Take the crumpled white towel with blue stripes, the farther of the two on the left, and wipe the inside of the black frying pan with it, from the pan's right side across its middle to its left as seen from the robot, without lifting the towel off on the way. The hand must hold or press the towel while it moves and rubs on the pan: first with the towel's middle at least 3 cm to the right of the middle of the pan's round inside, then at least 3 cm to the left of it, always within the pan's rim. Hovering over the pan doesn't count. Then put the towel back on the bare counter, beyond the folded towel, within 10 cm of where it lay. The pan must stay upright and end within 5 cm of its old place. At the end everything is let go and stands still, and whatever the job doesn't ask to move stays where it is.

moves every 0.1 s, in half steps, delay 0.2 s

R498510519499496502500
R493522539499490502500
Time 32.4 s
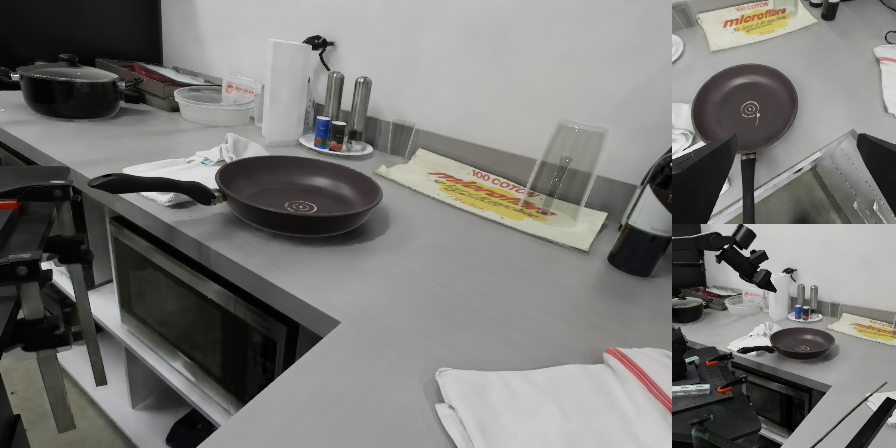C525 R454493376567567532541503409085

R489538568498484504500
R485544586498480504500
R484554598497478503500
R484556603497476503500
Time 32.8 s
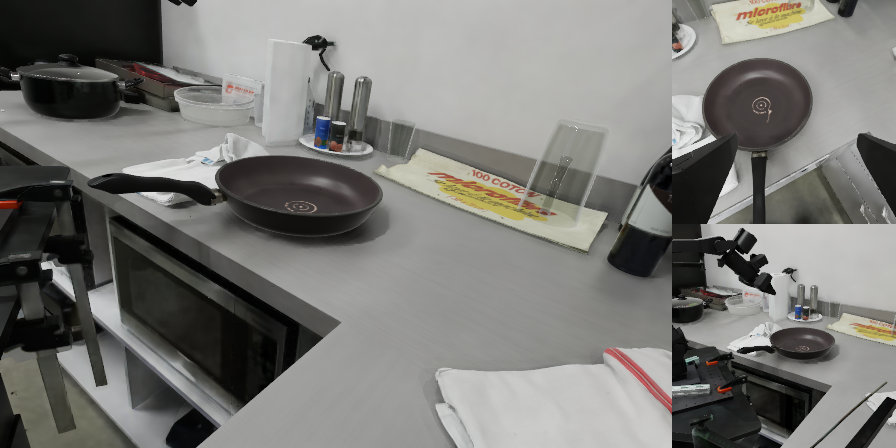C525 R452498385563568537548503412085

R483558604497476503500
R481556605498476505500
R482556604496476505500
R482556604497476503500
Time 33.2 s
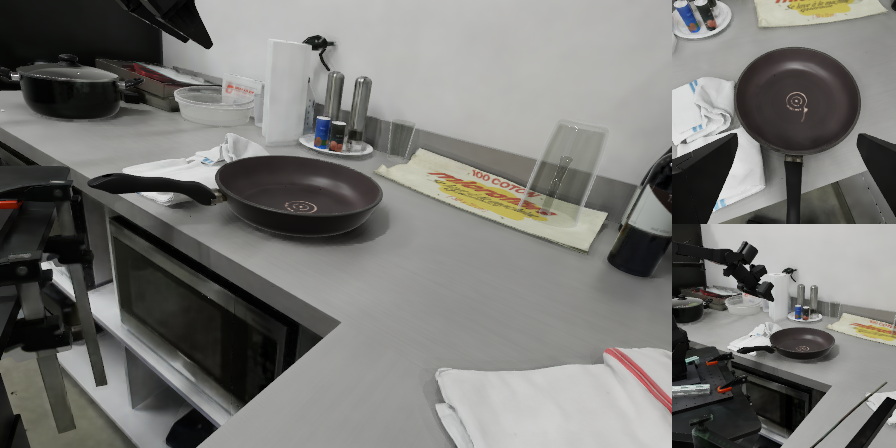C525 R449510406555571545562502421085

R483556604497476503500
R483556604497476503500
R482556606497476503500
R482556606497476503500
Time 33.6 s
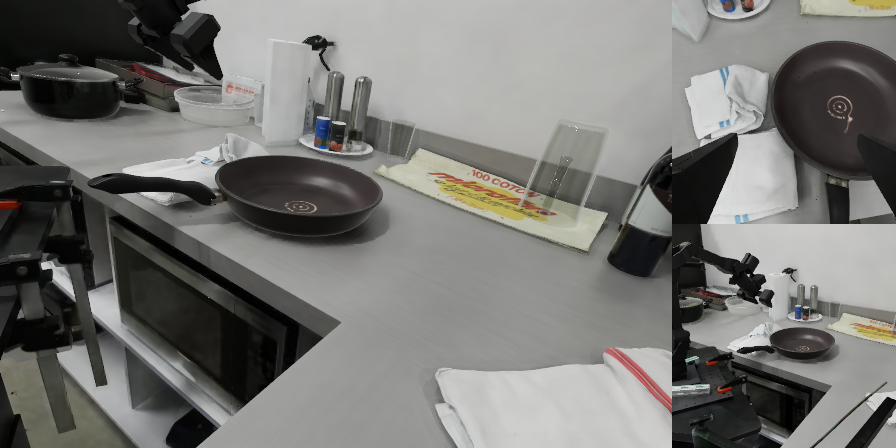C525 R445524429543575551575502433085

R484550598497478503500
R484546587497480503500
R491534564497484501500
R493522545499488502500
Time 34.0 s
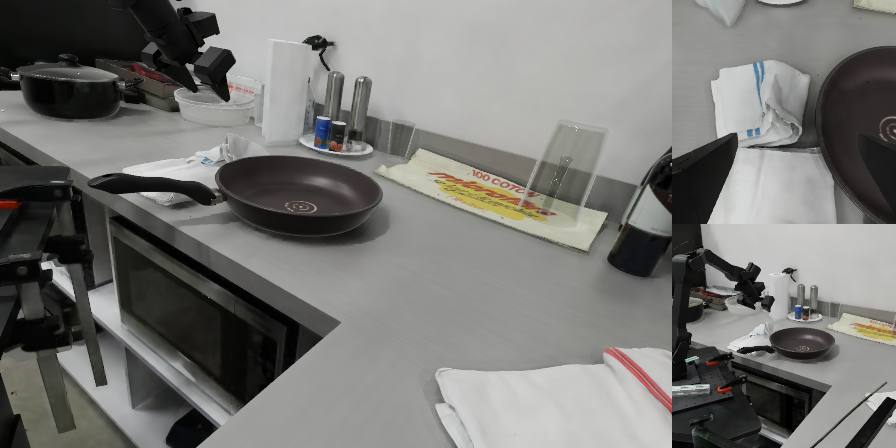C525 R442534446534577554583502444085

R496510523
R499502508
hold
hold
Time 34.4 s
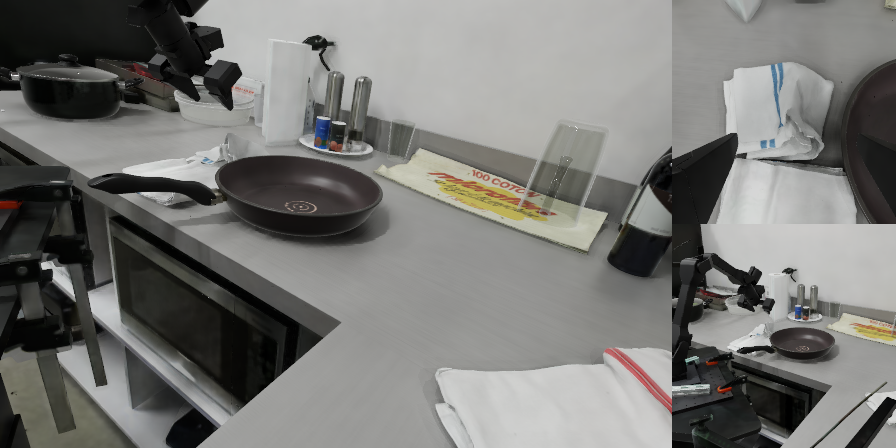C525 R440538454530578555586503450085

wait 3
R506518511
R512538521498498499500
R518556532
R523568537497496501500
R524572539497496503500
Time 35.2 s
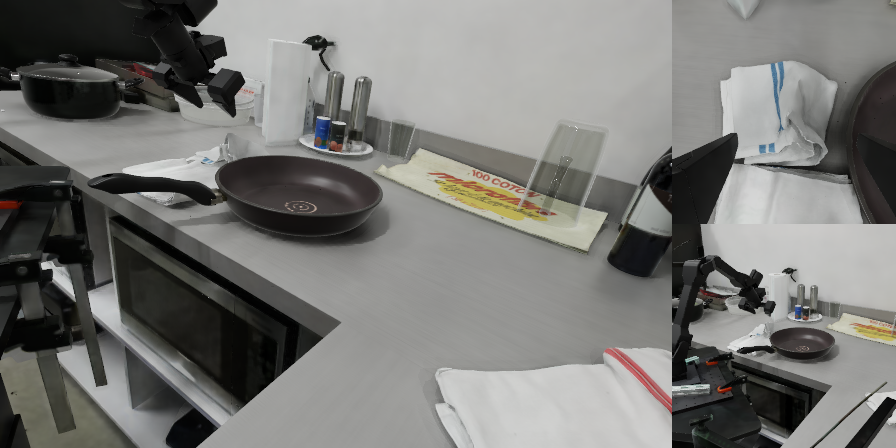C525 R442543456530578555587502450085

R526572540
R521564536497498501500
R517554534
R514538526
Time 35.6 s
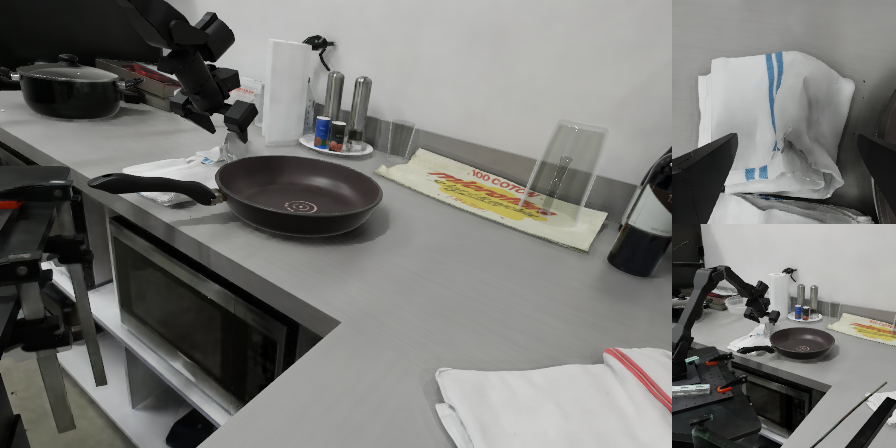C525 R447558463527580554588502452085

R508528521
R504514511
R501504503
hold
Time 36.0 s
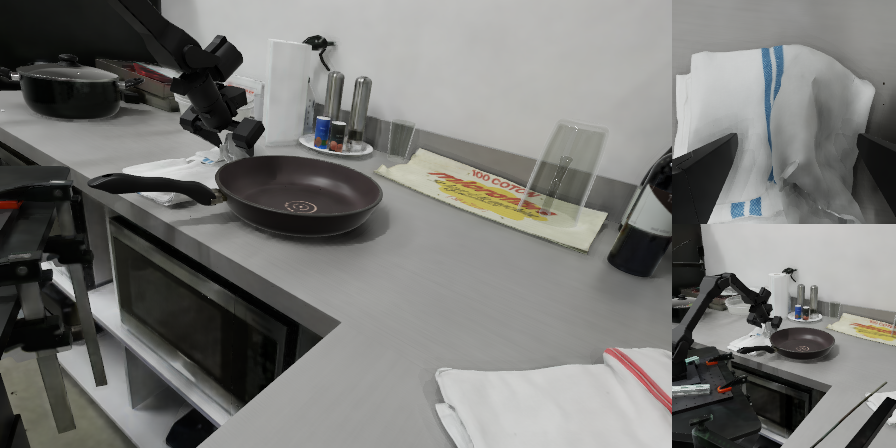C525 R449565468527580554588502453085

hold
hold
hold
hold
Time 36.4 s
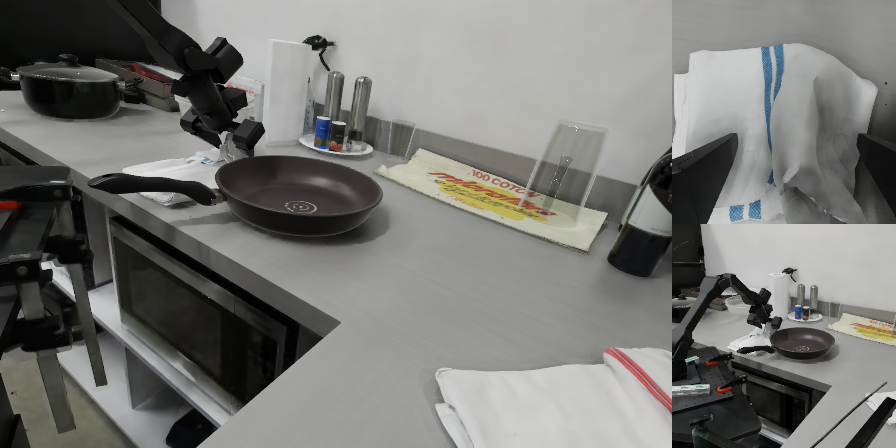C525 R449566468527580554588502453085

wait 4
R500500500500498500495
R500500500500498500495
R502498501500500500490
R500500500500500500490
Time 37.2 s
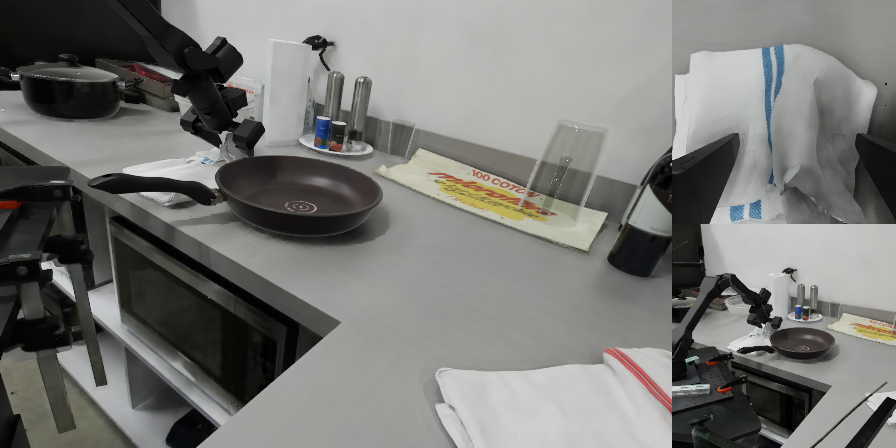C525 R449566468527580554588502453080

R500500500500500500495
R500502500500500500490
R502498501500500500490
R500500500500500500490
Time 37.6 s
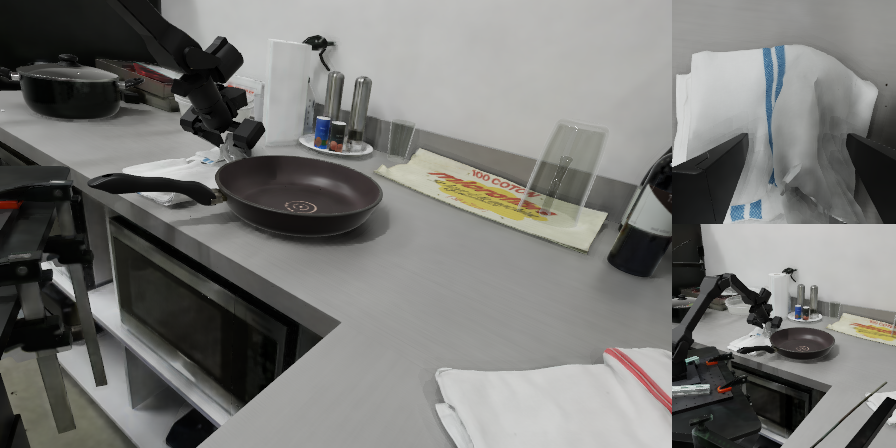C525 R449566468527580554588502453066

R497502501500500500490
R500502500500500500490
R500500500500500500490
R502498501500500500490
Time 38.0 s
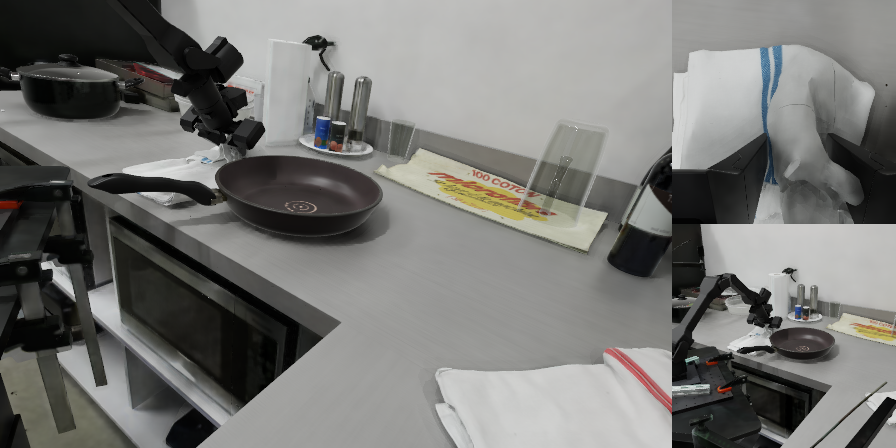C525 R449566468527580554588502453043

R500500500500500500490
R500500500500500500490
R498502499500500500495
R500500500500500500495
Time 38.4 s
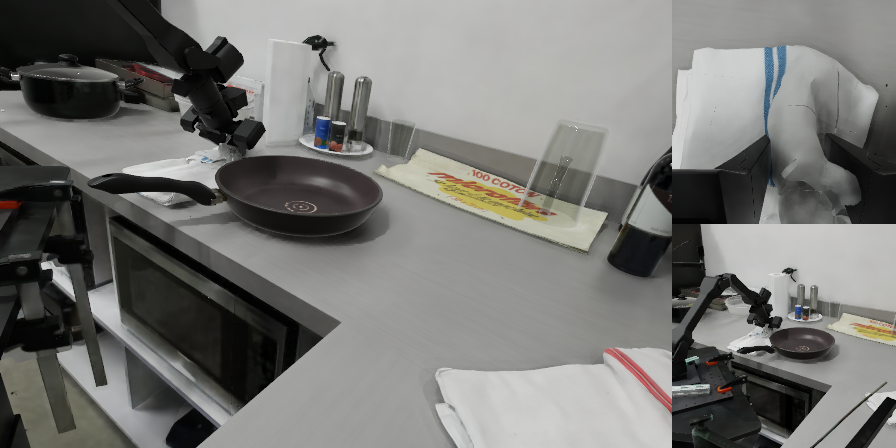C525 R449566468527580554588502453035

R493482506501500498495
R484462515503500499505
R483430514
R486410507503500499500
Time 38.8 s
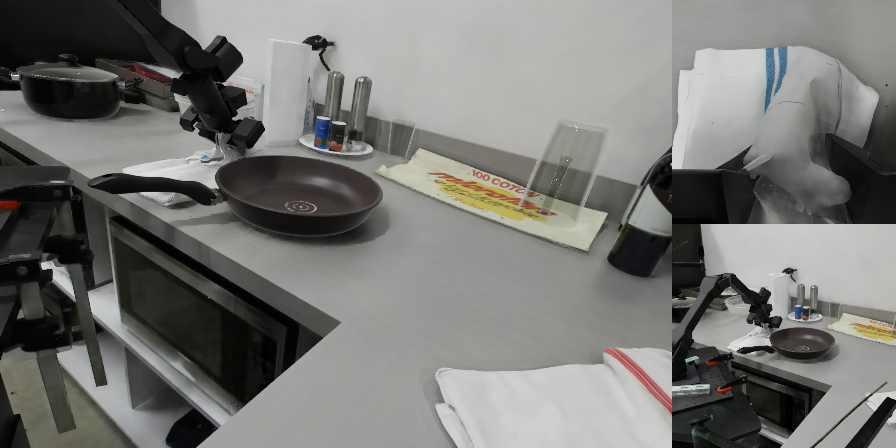C525 R448564469527580554588502453034

R495398498
R496392494503500497500
R512400473503506499500
R527404455503510499500
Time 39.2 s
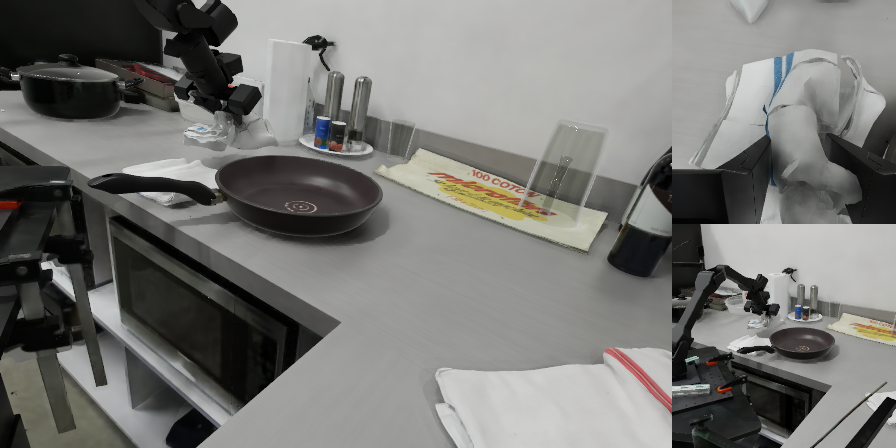C525 R446547470527579555589502454034

R552438429503516499500
R566466413503520499500
R576490405500524500500
R577498403500524500500
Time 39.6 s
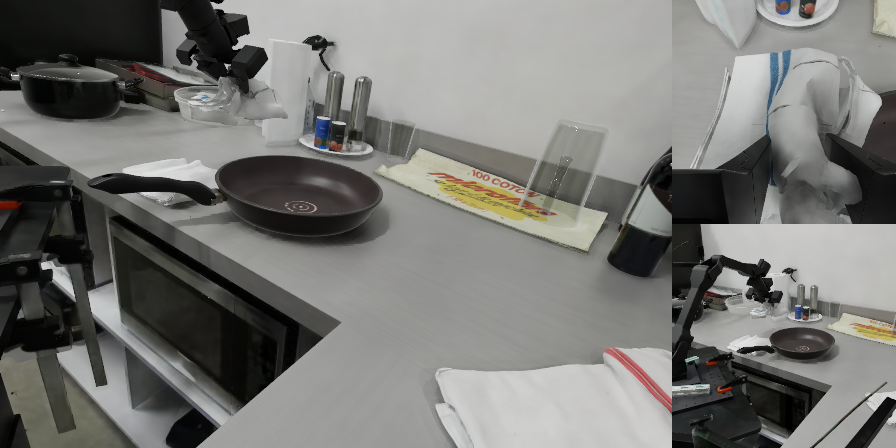C525 R453531460532578554585502447034

R575498402500524500500
R575498402500522500500
R577498403501524498500
R576498405501524498500
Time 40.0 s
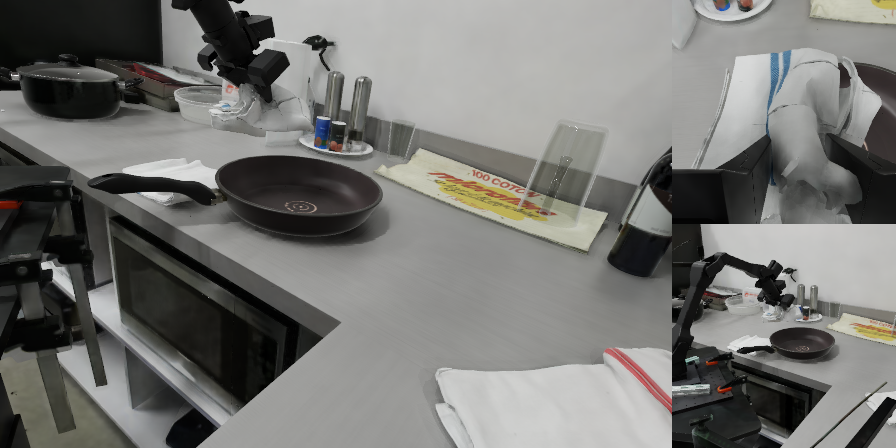C525 R468530440541578548574502433034

R574506409500520500500
R568516412499516502500
R562526421498512504500
R556534429498508504500
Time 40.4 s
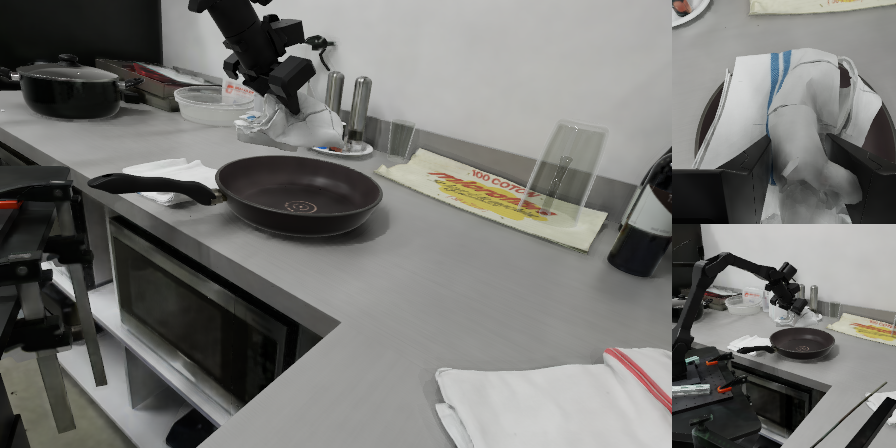C525 R483531421548578541563502422034

R543528449498506504500
R529520465
R514508484
R505502494
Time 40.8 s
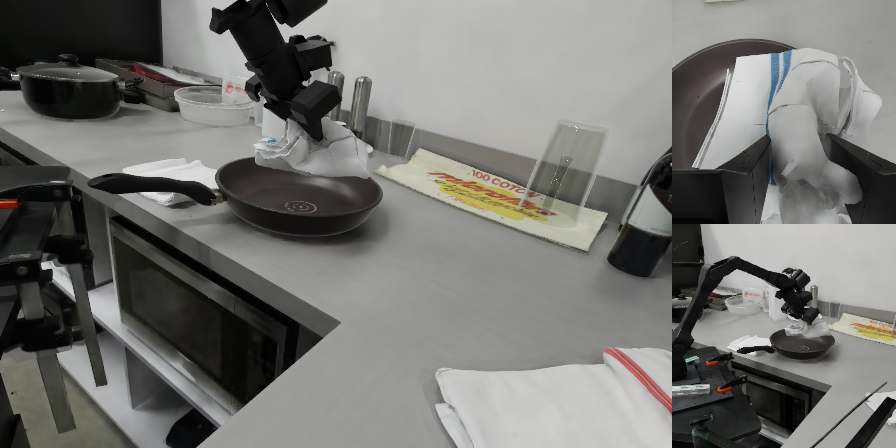C525 R493537408548580537558502419034

hold
R498498504
hold
hold
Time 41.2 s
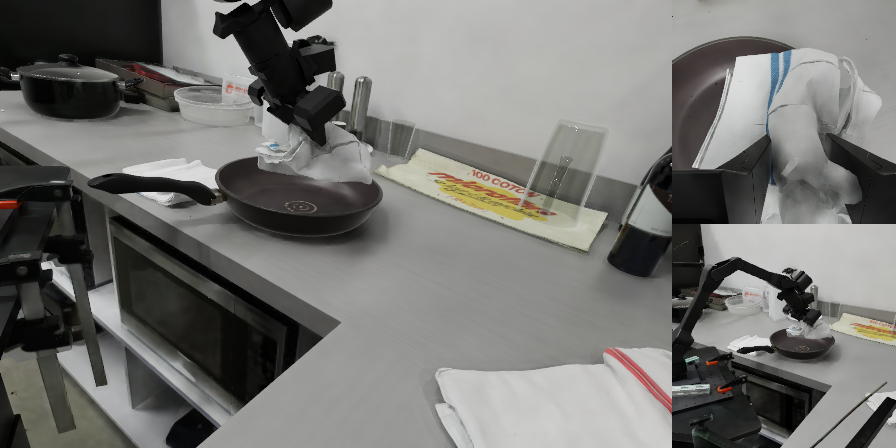C525 R494538407548580537558503419034

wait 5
R501524503
R502550501497500501500
R500580504
R500594504496500505500
R500588504
R499580502
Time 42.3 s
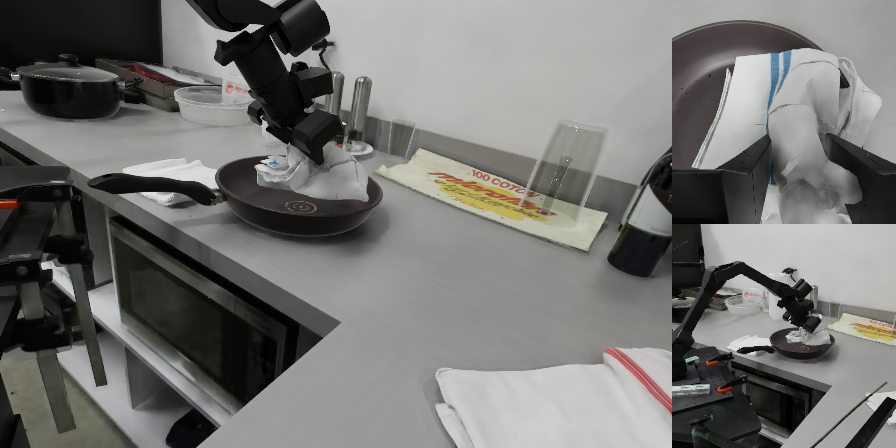C525 R494551408547581536558502419034

R499560502
R500548500
R497536501
R497532501
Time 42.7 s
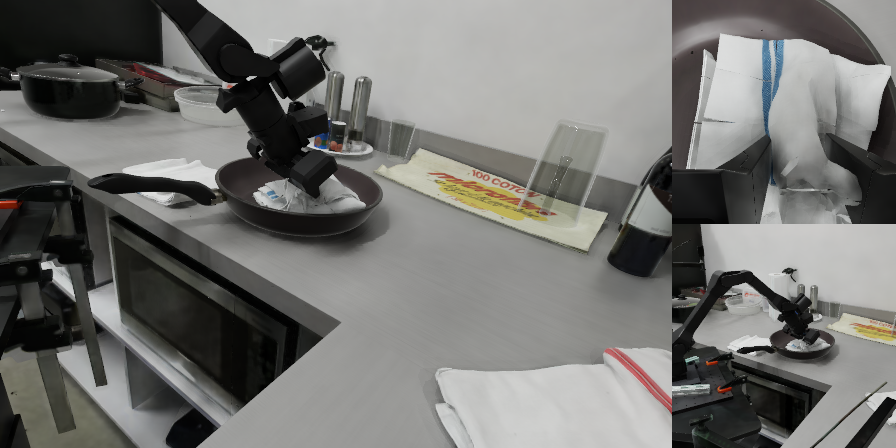C525 R494562409547580537559502419034

R486526511
R479520521
R471520531
R465518539498500505500
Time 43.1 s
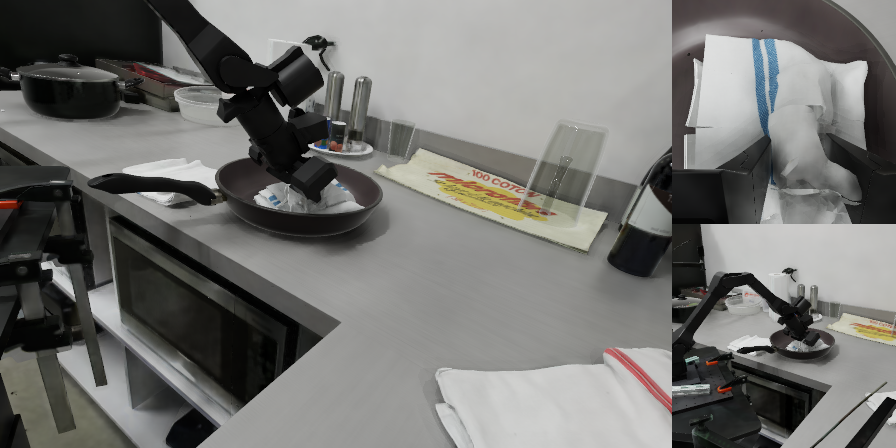C525 R495563410549579537558502419034

R464518541498500505500
R466518542
R467518540
R466516542
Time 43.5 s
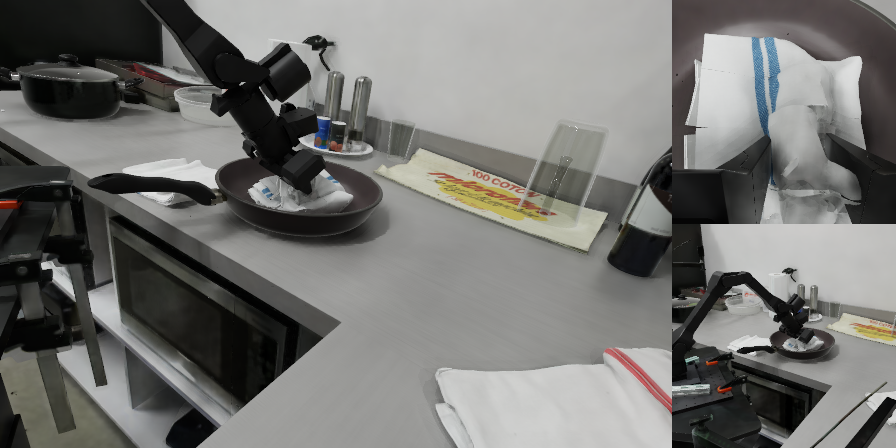C525 R490563418549579537558502418034

R464518541
R464518541
R468518536
R472516533
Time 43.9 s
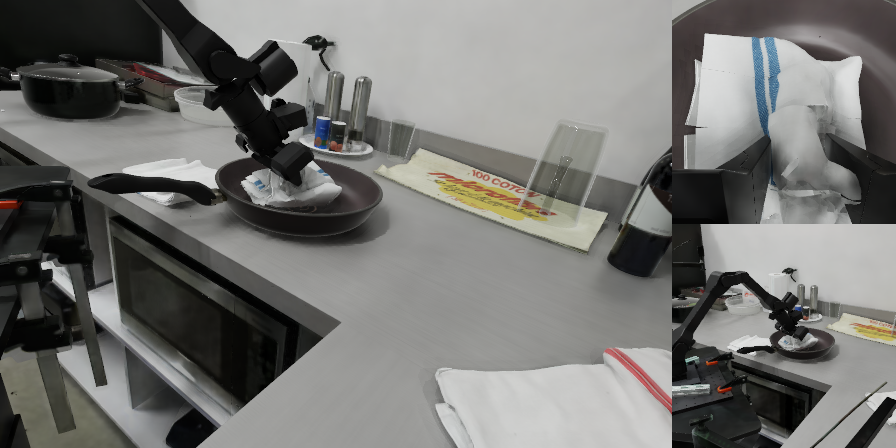C525 R485563427549579537558502418034

R480518515
R488518501
R493518497
R491518496
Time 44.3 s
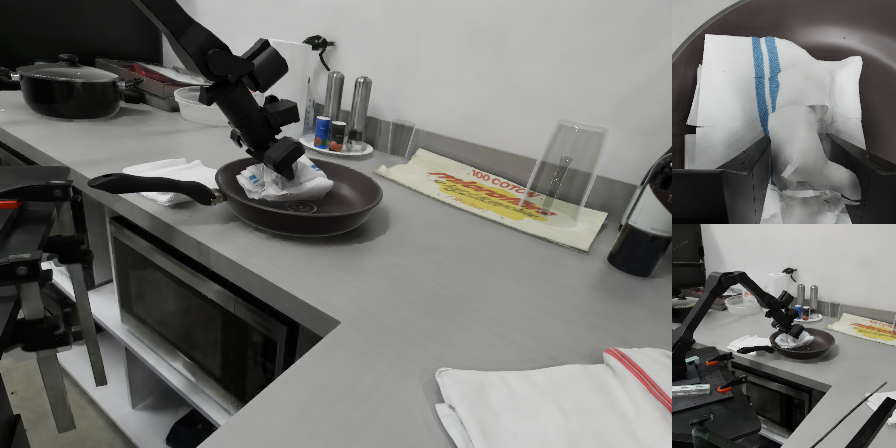C525 R481563433549579537558502418034

R493518497
R493516497
R493516497
R491518496
R493516497
R493516497
R490516498
R491518496
R491518496
R491496496
R491472496
R495438498499498502500
R497412501503496499500
R500396500504496495500
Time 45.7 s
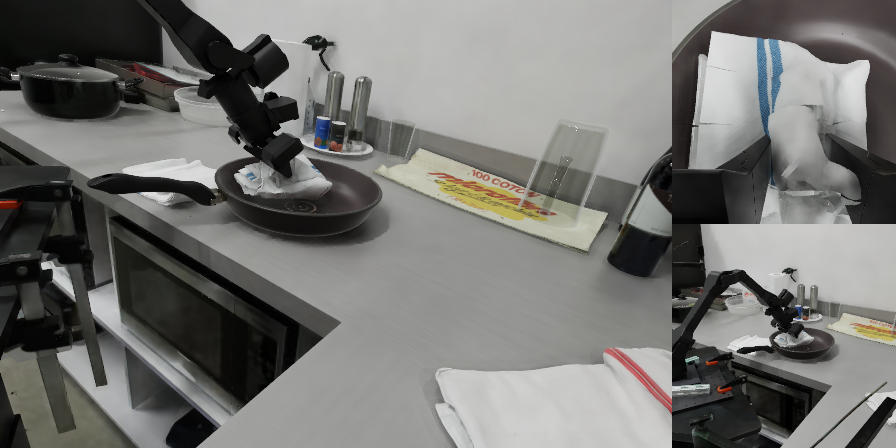C525 R480560432547581535558502418034

R500392500504496495500
R489398515502490495500
R479404532502486495500
R454440563503478497500
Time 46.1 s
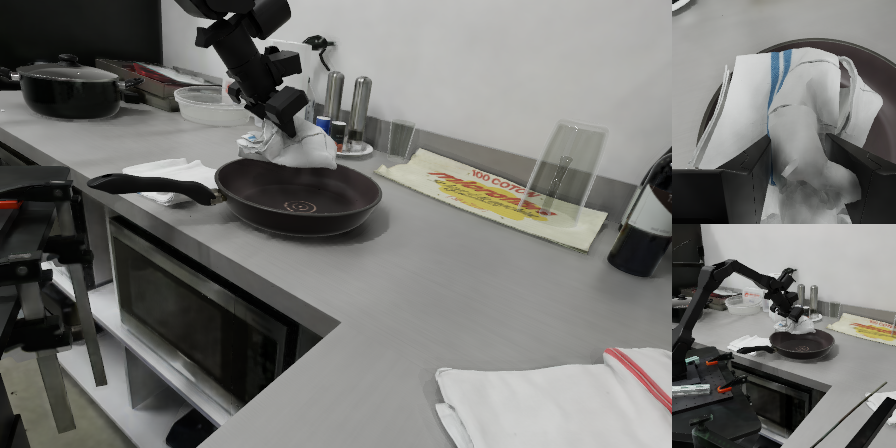C525 R480540433548579539560502420034

R436470587503472499500
R424494600501466498500
R424500600501466498500
R426504600501466498500
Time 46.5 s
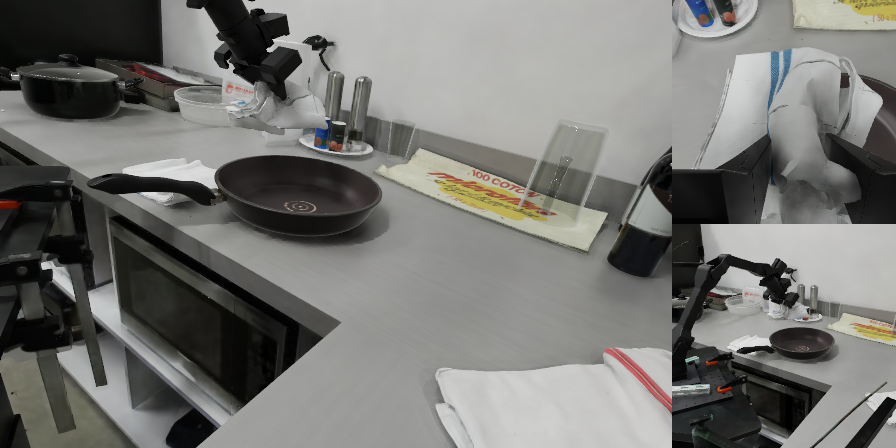C525 R471528446543577548573503431034

R426504600501468498500
R435524589500472500500
R442544584499474502500
R468574556497484503500
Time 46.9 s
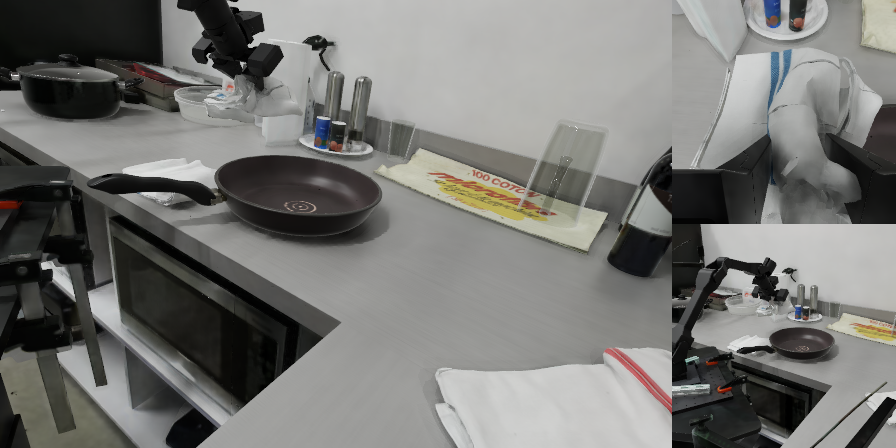C525 R456529466531576557586502450034

R484588535495490502500
R494596517493496501500
R500594511493500501500
R501576507
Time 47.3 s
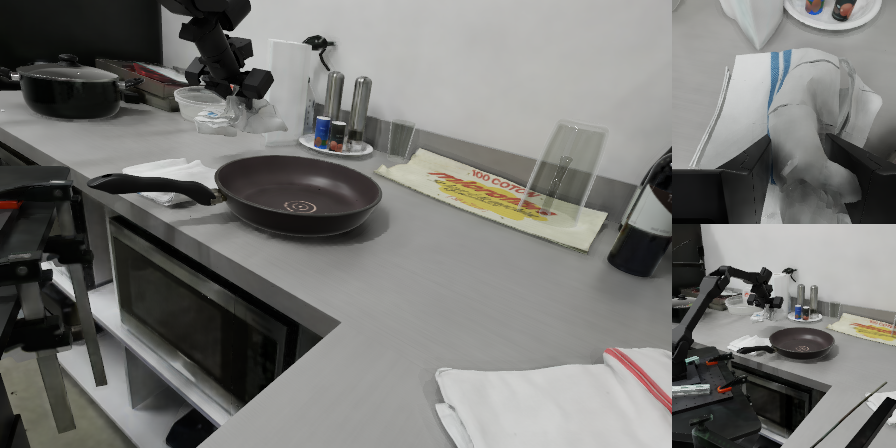C525 R450544477524578558591503459034

R503564503497500503500
R502546501
R500538500
R498534499
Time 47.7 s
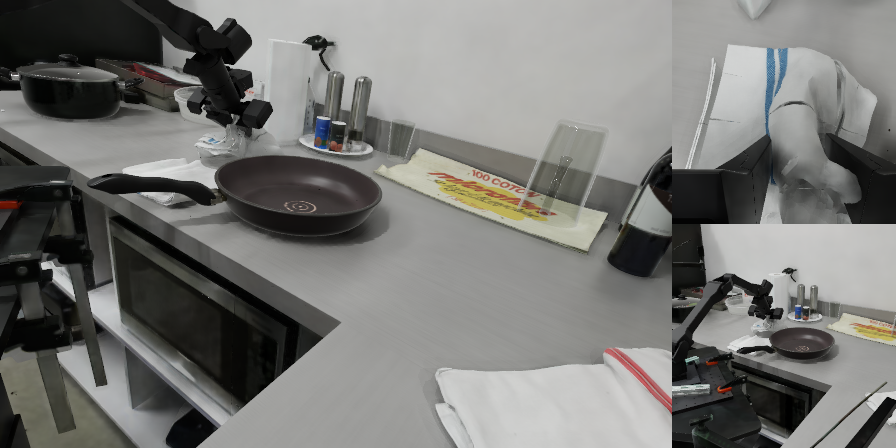C525 R450558478523580556591502459034

R501536498
R501522498
R499514497
R498510495
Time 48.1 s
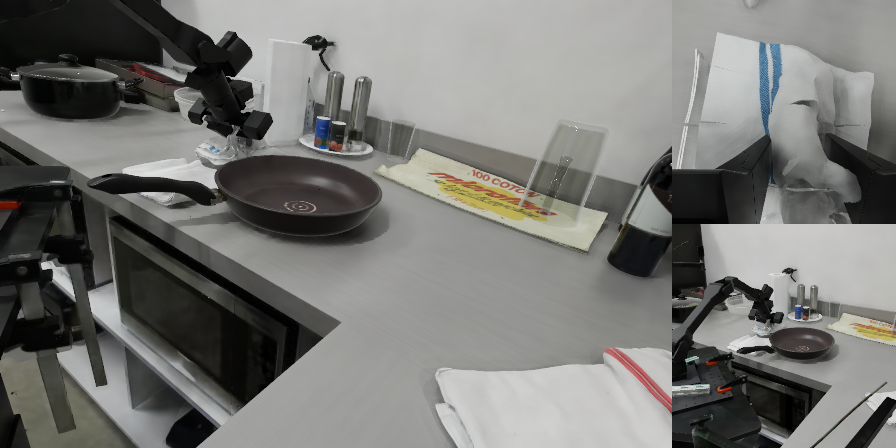C525 R450563478523579557592503460034

R499510497
R500508496
R499508497
R502506496
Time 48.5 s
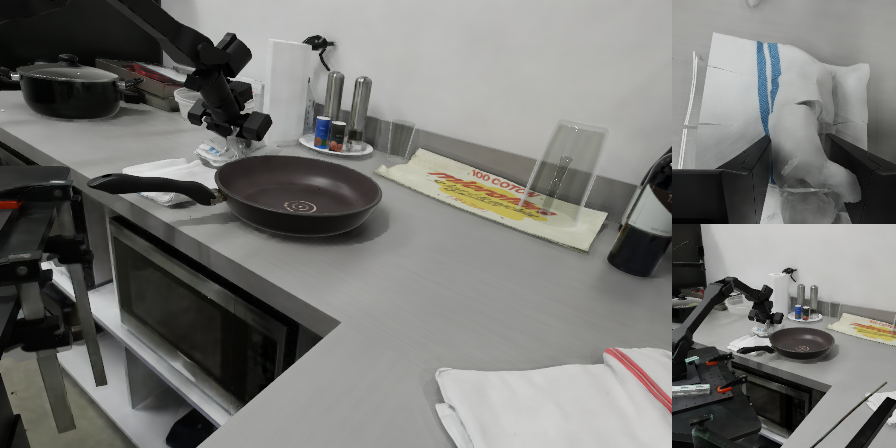C525 R449563478522579557592503460034

R501504498
hold
hold
R500500500500500500529
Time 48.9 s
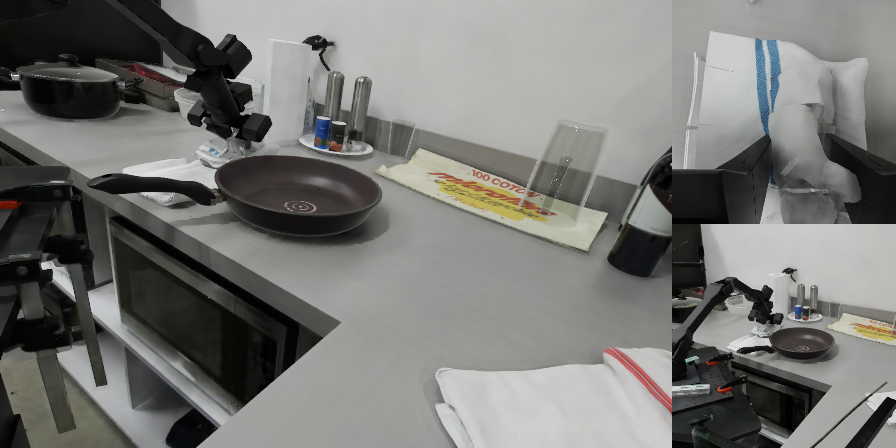C525 R449564478522579557592503460034

R498502499500500500529
R498500499500500500518
hold
R499496502
